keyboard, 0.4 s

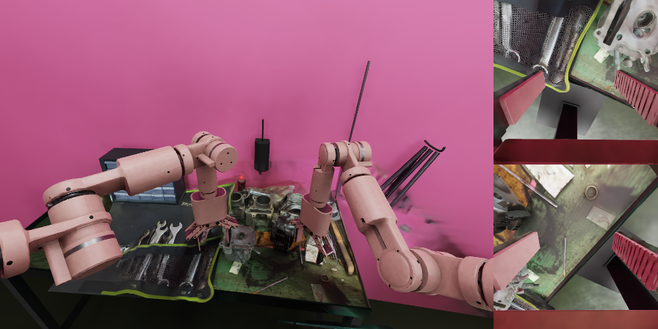R 183 579 477, 0 100 0, 49 0 -87, 81. L -97 553 480, 0 100 1, 94 0 34, 81. Base. Camera 712, 0 50 86, 100 0 0

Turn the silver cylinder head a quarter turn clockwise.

B 20 1 0.0
